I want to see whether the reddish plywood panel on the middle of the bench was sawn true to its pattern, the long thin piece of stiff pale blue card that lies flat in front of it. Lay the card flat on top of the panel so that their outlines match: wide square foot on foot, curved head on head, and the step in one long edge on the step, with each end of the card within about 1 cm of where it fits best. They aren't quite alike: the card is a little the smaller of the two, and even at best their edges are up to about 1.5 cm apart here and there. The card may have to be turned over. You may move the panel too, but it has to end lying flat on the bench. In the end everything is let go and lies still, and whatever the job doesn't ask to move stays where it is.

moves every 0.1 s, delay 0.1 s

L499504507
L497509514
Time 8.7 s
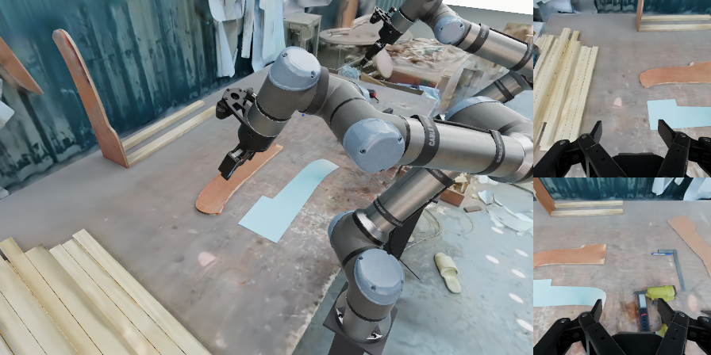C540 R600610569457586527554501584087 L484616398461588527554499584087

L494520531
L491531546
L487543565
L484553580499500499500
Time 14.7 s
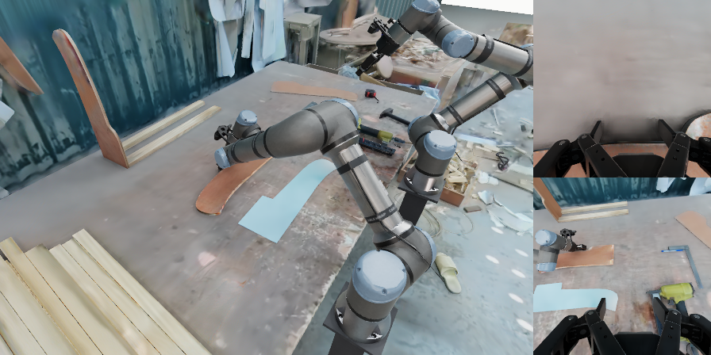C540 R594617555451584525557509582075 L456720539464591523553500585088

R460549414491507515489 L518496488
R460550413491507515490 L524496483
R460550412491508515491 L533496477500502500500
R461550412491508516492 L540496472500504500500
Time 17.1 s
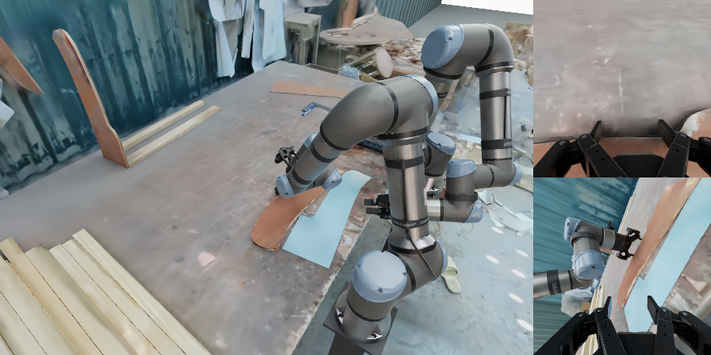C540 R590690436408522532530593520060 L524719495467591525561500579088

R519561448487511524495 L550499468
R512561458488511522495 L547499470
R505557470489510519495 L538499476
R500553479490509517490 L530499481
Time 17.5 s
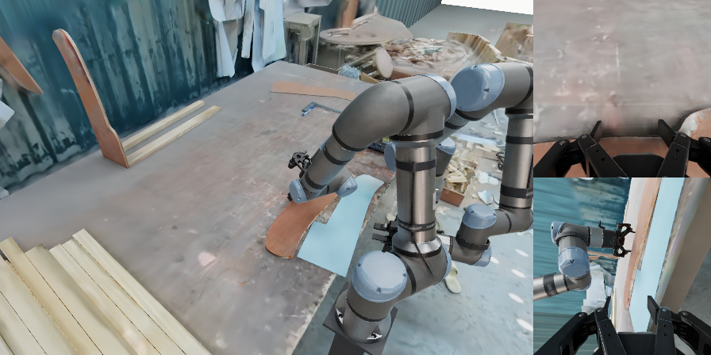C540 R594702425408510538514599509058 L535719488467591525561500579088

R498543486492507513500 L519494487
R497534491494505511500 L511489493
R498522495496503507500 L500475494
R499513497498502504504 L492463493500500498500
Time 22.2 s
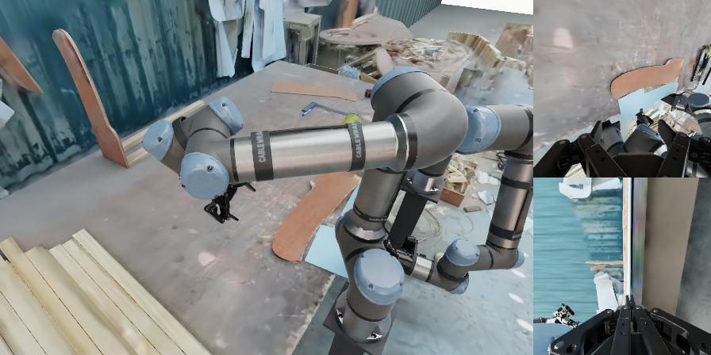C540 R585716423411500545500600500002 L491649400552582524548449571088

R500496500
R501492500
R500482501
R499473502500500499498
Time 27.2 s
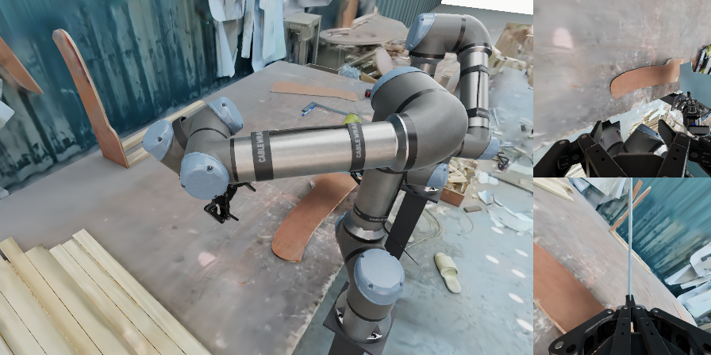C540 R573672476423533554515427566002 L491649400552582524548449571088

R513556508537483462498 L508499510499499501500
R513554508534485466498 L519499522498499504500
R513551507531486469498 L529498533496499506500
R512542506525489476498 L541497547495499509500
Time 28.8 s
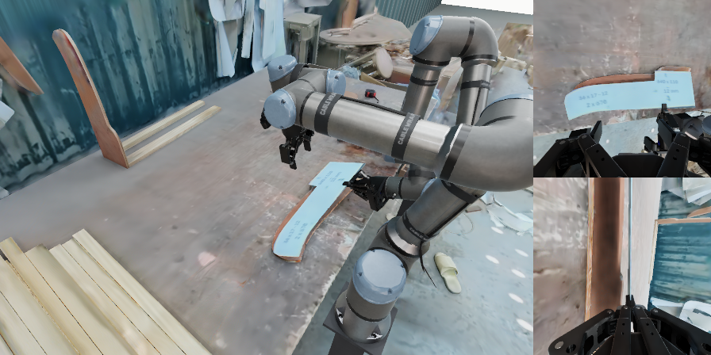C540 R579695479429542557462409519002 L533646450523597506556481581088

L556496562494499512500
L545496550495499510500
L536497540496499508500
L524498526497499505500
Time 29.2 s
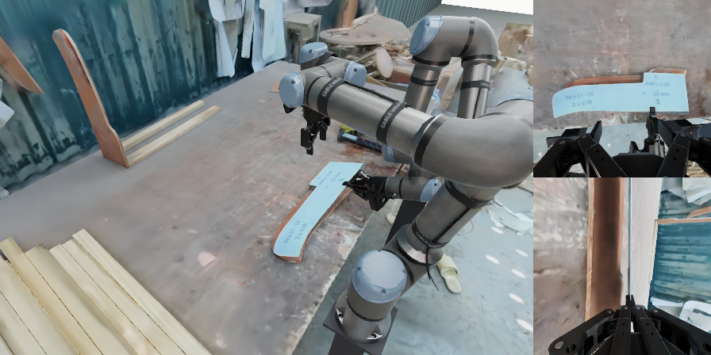C540 R579695479429542557462409519002 L547644466513599501557492582088

L514499516498499503500
L508500508
L504500504
L502500502
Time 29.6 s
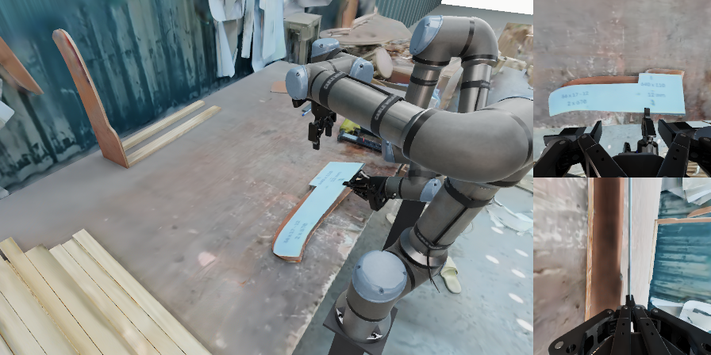C540 R579695480429542557462409519002 L550644470510599499556495582088

hold
hold
hold
hold
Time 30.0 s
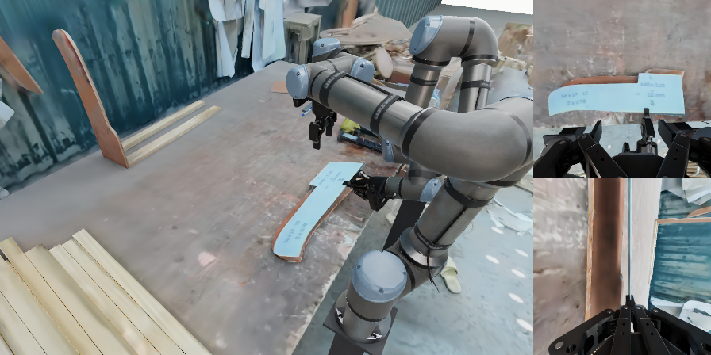C540 R579695479429542557462409519002 L551644470510599499556495583088

hold
R500501505
R499501510
R499502521499501499498
R499504530498501498498
R500506530
R500508526
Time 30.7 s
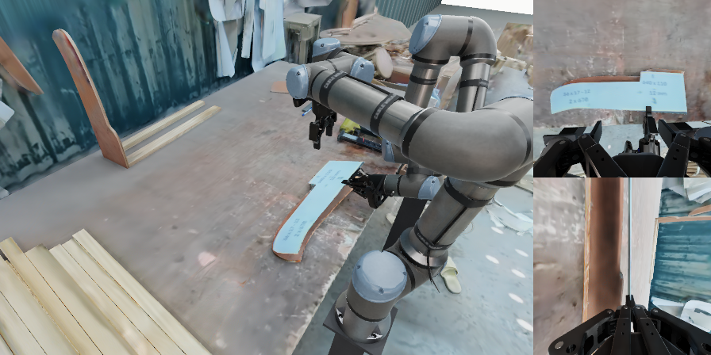C540 R578695483430543557462410520002 L551644470510599499556495583088

R500509518
R500509511
R500507507
R500505504
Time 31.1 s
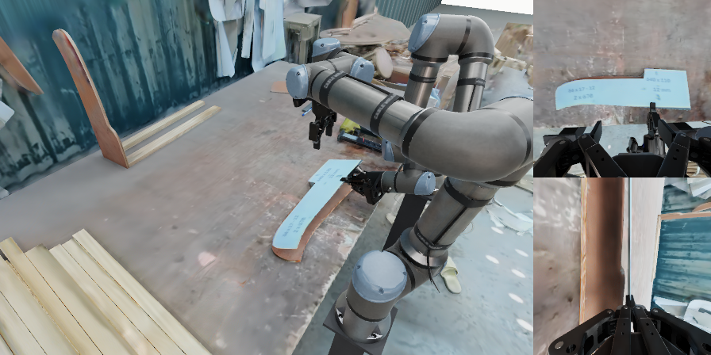C540 R578697488430544557461411521002 L551644470510599499556495583088

R500503503
R500502502
hold
hold
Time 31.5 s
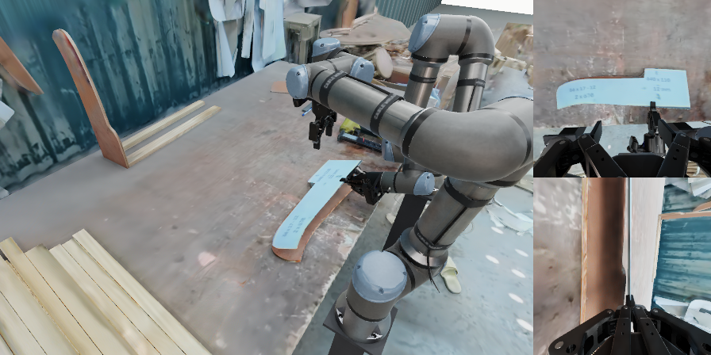C540 R578698489430544557461411521002 L551644470510599499556495583088

hold
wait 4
R499499500500500499514
R499499500500500499505
R497498500499500498512
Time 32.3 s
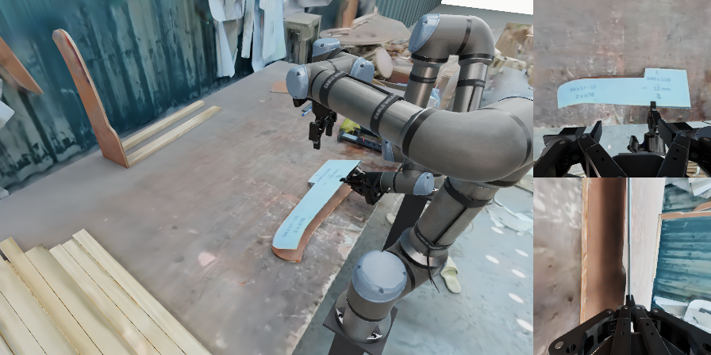C540 R578698489430544557461411521002 L551644470510599499556495583088

R496497499498500497512
R496499499498500496509
R497501499497500495510
R500508498496500494513
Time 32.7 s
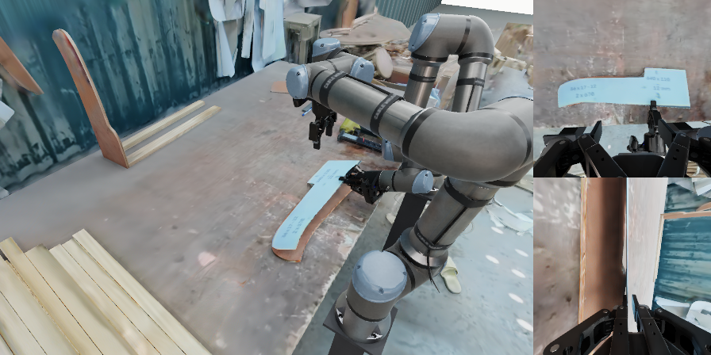C540 R578698489431546556458412522013 L551644470510599499556495583088

R502513497495500492511
R505518496495500491509
R506521496495500490507
R508524495495500490500
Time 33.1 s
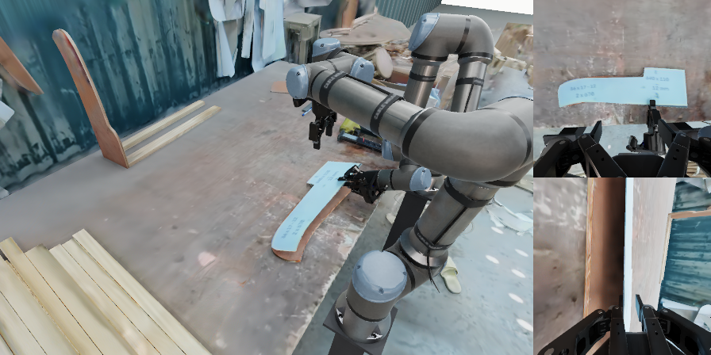C540 R578700488434552554453415525024 L551644470510599499556495583088

R508525495495500490500
R509523494495500491500
R510519493496500492500
R511513492497500495500
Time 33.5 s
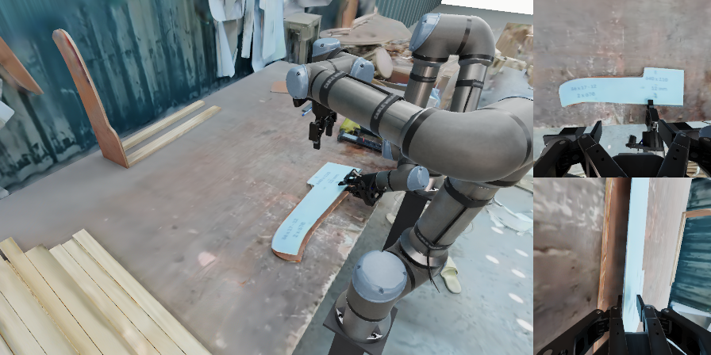C540 R580706487439560552446420528026 L551644470510599499556495583088

R513508491498500497500
R516504487499500498506
R519500484500500499506
R522487478500500500520
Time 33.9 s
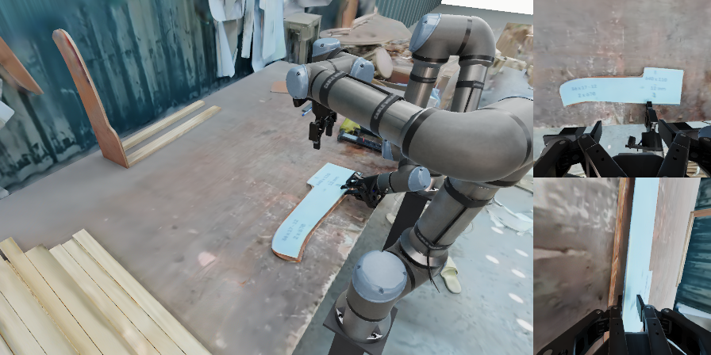C540 R583708485441563551444423530026 L551644470510599499556495583088

R523475472500500500520
R525462468500500500529
R526452465500500500527
R523453468500500500518
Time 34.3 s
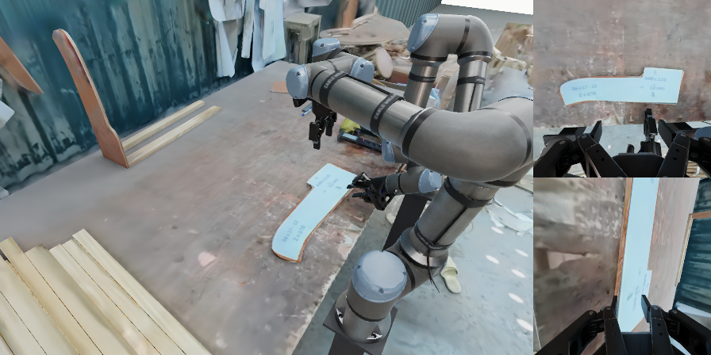C540 R588703479441563551443423530044 L551644470510599499556495583088

R520456472500500500513
R514468480
R509479488
R506489493
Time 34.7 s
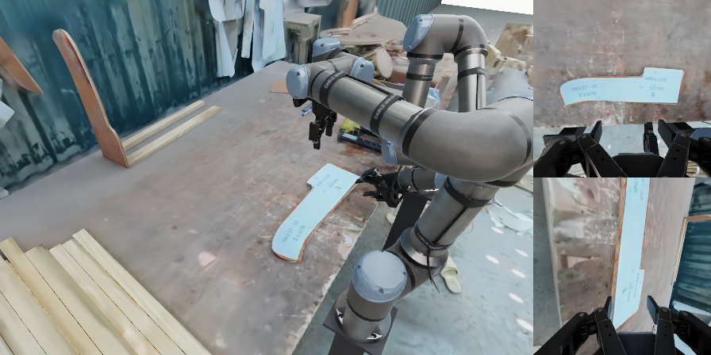C540 R593693472441563551443423530059 L551644470510599499556495583088

R503495496
R502498498
R501499499
hold
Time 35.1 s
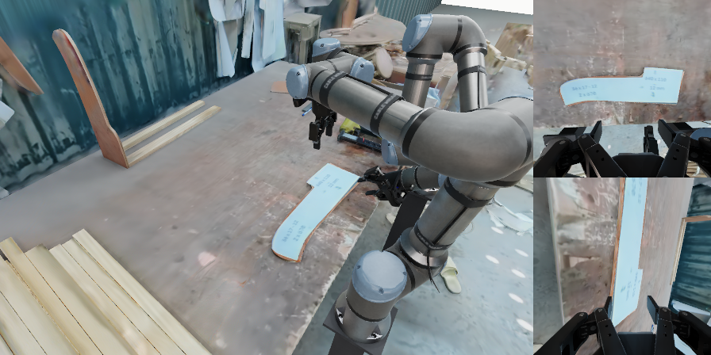C540 R594691471441563551443423530059 L551644470510599499556495583088

hold
hold
hold
hold
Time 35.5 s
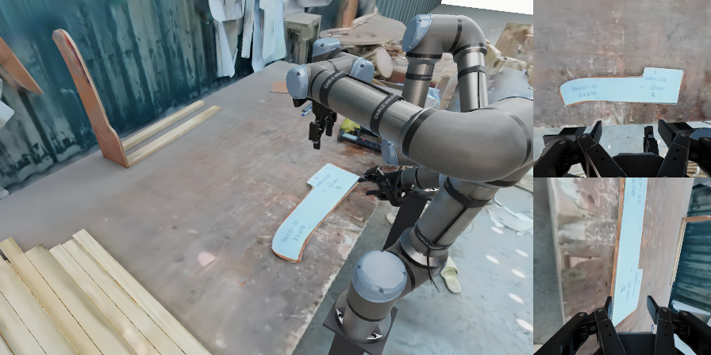C540 R594691471441563551443423530059 L551644470510599499556495583088

hold
hold
hold
hold
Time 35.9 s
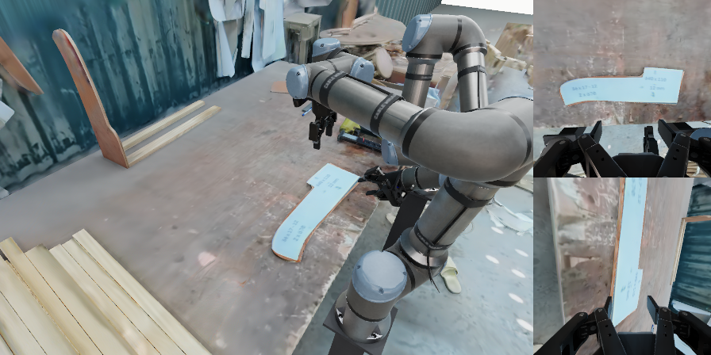C540 R594691471441563551443423530059 L551644470510599499556495583088

hold
hold
hold
hold
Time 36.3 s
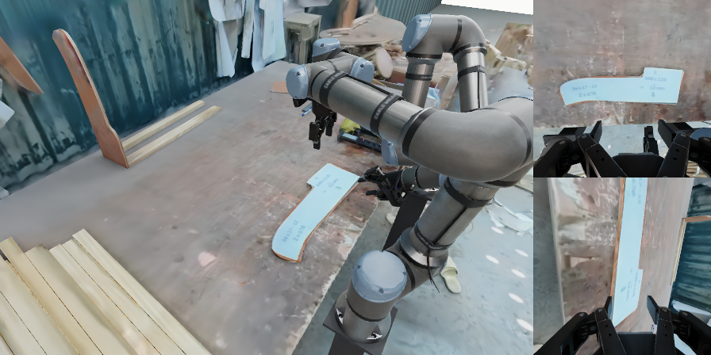C540 R594691471441563551443423530059 L551644470510599499556495583088

done
